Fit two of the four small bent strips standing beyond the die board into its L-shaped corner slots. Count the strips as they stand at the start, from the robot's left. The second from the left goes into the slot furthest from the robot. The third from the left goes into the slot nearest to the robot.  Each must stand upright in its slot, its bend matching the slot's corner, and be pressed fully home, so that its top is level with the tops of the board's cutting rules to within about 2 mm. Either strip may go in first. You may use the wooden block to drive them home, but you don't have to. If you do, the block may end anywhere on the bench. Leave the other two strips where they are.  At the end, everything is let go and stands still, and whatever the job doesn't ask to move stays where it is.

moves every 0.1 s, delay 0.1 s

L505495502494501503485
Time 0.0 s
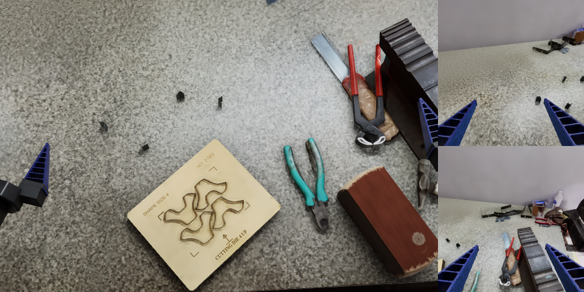C573 R576642314470528591595503531104e616665210 L421672308524525594597498476104e398678186

L509490505488503506485
L527489516484506510477
L542497524480506511484
L550503527483507510477
L549507528486506508484
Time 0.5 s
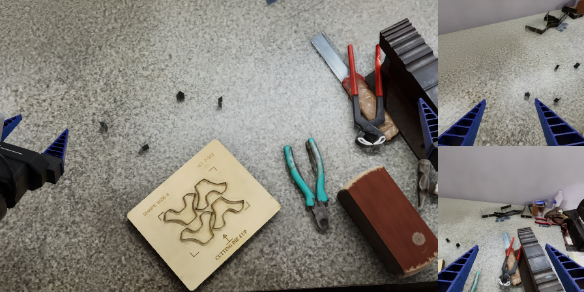C573 R576642314470528591595503531104e616665210 L435671315525553581595503469072e389665211

L549513527486505507476
L549513527486506507483
L550517526486506506476
L548518527486505506484
L546521526484506506480
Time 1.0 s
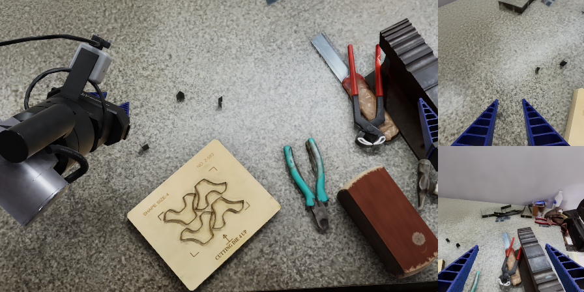C573 R576642314470528591595503531104e616665210 L460679328524575561591506458035e404654246

L545522526483507506487
L536523520483506506493
L528522516483506506500
L513517509487504504500
L504512504491502503500
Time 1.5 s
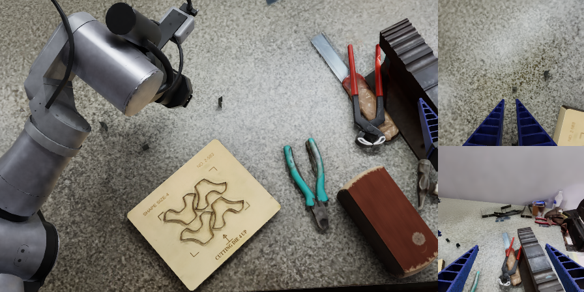C573 R576642314470528591595503531104e616665210 L480690337520592534584502445019e433644264

L500506502495501501500
L502501500
hold
hold
hold
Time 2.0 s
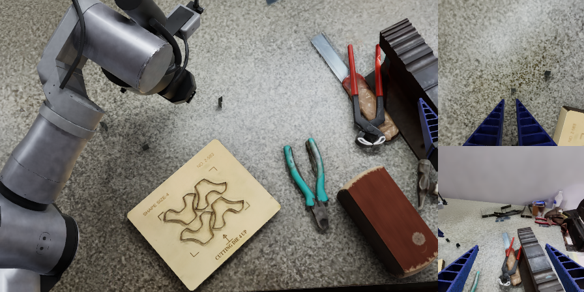C573 R576642314470528591595503531104e616665210 L480693338519594528583500444019e439641266

L501507500e498505499
L500520499501501500500e497512497
L499525497e496515497
L499514497e499508498
L500503500
hold
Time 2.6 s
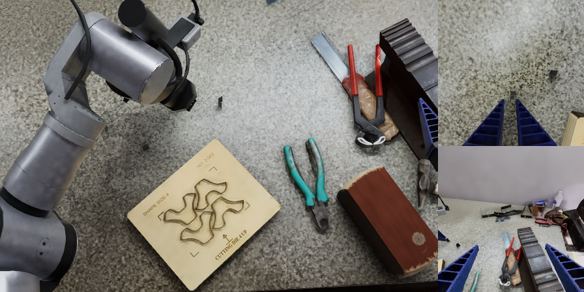C573 R576642314470528591595503531104e616665210 L480699338519594529582500443019e438645265

hold
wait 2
L500500500500500500481
L500500500500500500481
L500500500500500500493
hold
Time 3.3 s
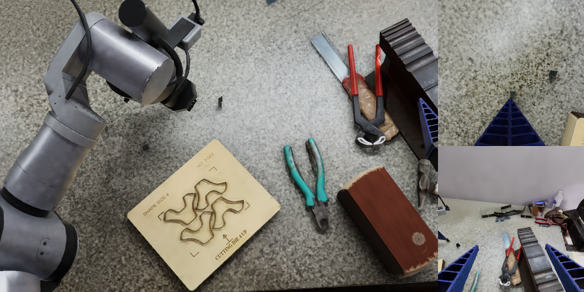C573 R576642314470528591595503531104e616665210 L481699338519594529582500443001e438645265

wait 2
L500494500
L500488500
L500487498496491499500
L499489497493482498500
L502488489490472497500
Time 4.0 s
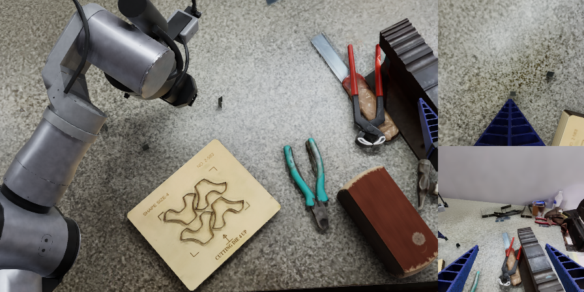C573 R576642314470528591595503531104e616665210 L481696337518595527587497451001e440643265

L503487482488464497500
L506487474488462498500
L507488467489461499500
L508489460490463500500e491497500
L508492456491463501500e482490499
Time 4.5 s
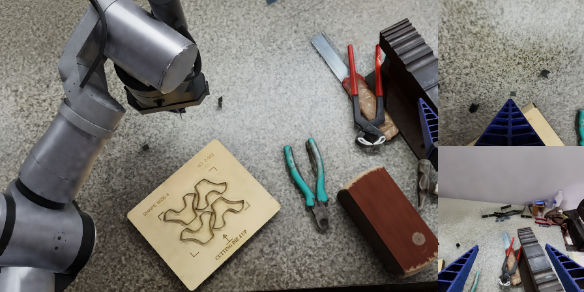C573 R576642314470528591595503531104e616665210 L483689324507599514597490521001e444639266

L503493453492461504500
L506493449493461505500
L506495445493459507500
L506497443494458508500e489480498
L505499443495457509500e493483499
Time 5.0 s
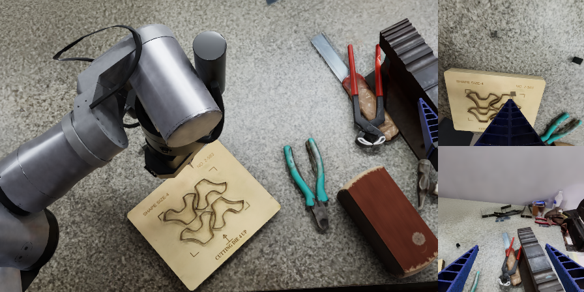C573 R576642314470528591595503531104e616665210 L487686299496600501559501581001e436633266

L506501444496456510500
L506503447497456511500
L505504451497456512500
L504507459498457513500e510485501
L502508466500458514500e512483501
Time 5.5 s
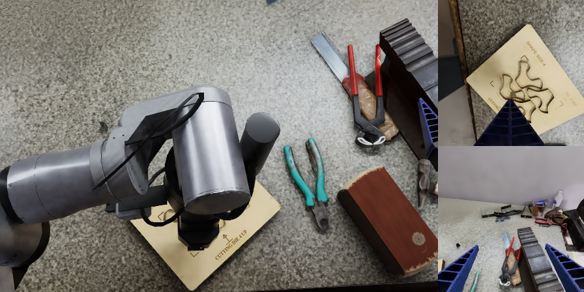C573 R576642314470528591595503531104e616665210 L490687275484598487484511598001e437628266

L500508481501467513500
L500509489501474511500
L499508495501481508500e509487500
L499506498500488505500e507482499
L497502502501493503500
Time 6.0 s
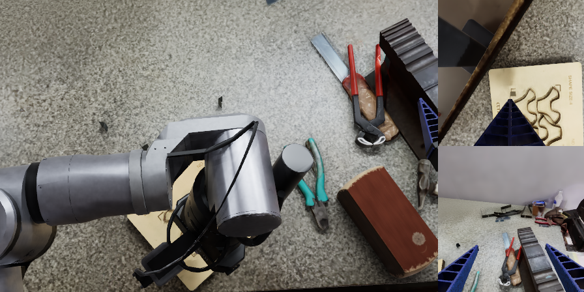C573 R576642314470528591595503531104e616665210 L490692266475594477436502577001e443623266

L498500502
hold
hold
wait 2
L499503498
L500505497
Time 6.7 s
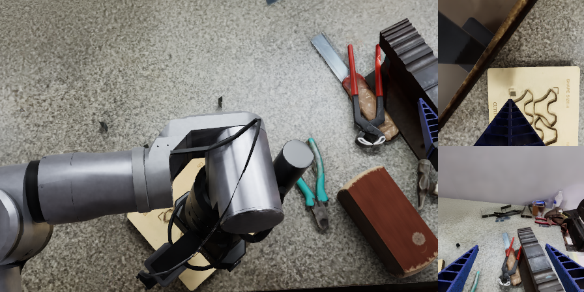C573 R576642314470528591595503531104e616665210 L490692266475594477433500574001e443620266

L501506497e502489498
L500505498e503485498
L498503502
L499503500
L500502500
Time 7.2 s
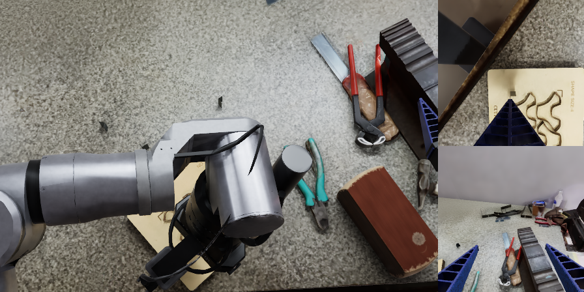C573 R576642314470528591595503531104e616665210 L490694266475594477433500574001e444617265

L500502500e503490498
L500503500e504489498
L499502501
L499503501
L499504501
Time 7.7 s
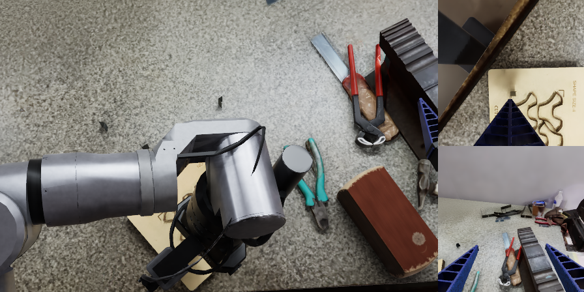C573 R576642314470528591595503531104e616665210 L490695265475594477433501574001e445614265

L500500500
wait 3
L500499500e500499500
L499496500e499497499
L499494501e499496499
L499496501e499498499
hold
hold
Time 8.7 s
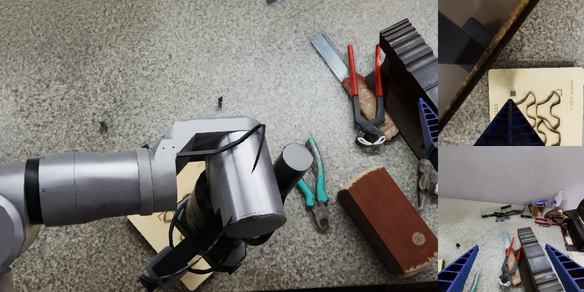C573 R576642314470528591595503531104e616665210 L490693266475594477433500574001e445613264

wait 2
L499501500
L499502500
L499504500
L500504500
L500504500e502495499
L500503499e502494499
L500502500
L500502500
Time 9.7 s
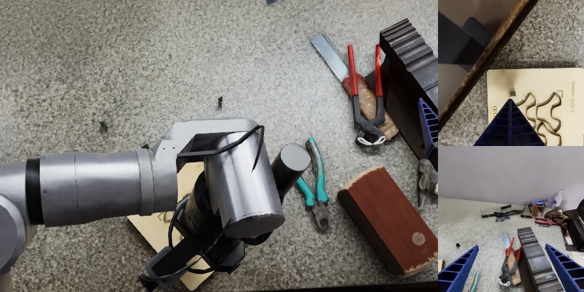C573 R576642314470528591595503531104e616665210 L490695266475594477433500574001e445612264

L500502500
L501503500
L501504500
L500504500
L500505500
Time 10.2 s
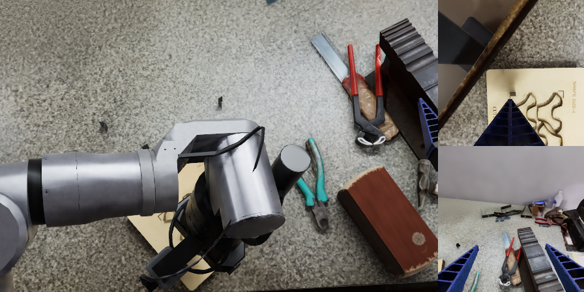C573 R576642314470528591595503531104e616665210 L490696266475594477433500574001e445613264

L500507500
L500508499
L500508499
L500507499
L500506499
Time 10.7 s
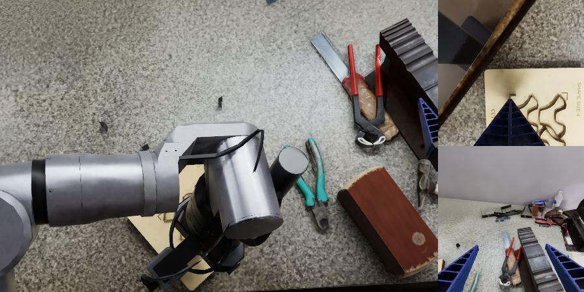C573 R576642314470528591595503531104e616665210 L490698266475594477433500574001e445614265

L500505500
L500504500
L500504500
L500500500
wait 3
L500500500500500500514
L500500500500500500509
L500500500500500500505
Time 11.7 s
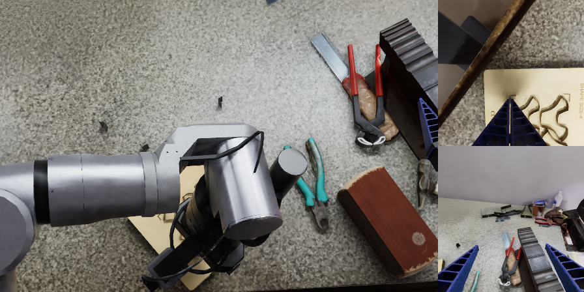C573 R576642314470528591595503531104e616665210 L490699266475594477433500574007e445614265

hold
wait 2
L500493500
L500486500
L497481507501502499500
L494480513501503498500
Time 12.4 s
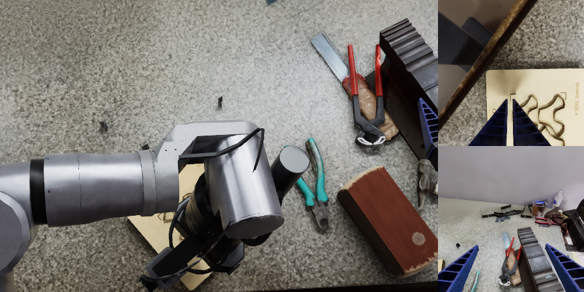C573 R576642314470528591595503531104e616665210 L490696266475594477434500575010e445613264

L487481526501503498500
L481483538502504498500
L478487544502502498506
L478491543501502499506
L477496543501502499506e502499500
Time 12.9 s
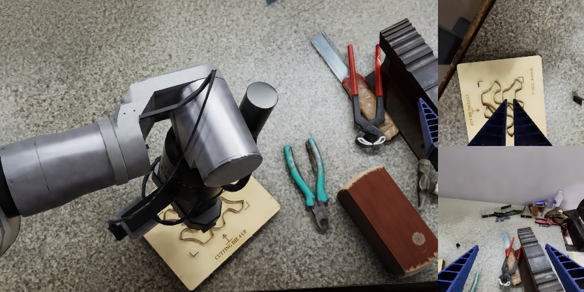C573 R576642314470528591595503531104e616665210 L482688283476595481440501580013e441611263

L477498543501502499500e505500501
L476500545502501499500
L476503544502502499500
L479509537501502499500
L484512530501502499500
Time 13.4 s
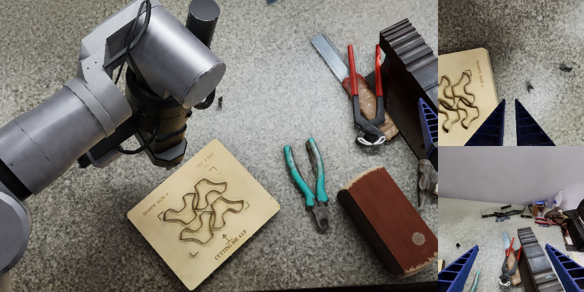C573 R576642314470528591595503531104e616665210 L470688306477596485446500584017e444614265

L490513518501501499500
L495513508501501499500
L498508502e500499500
L499503500e501496499
L498499502
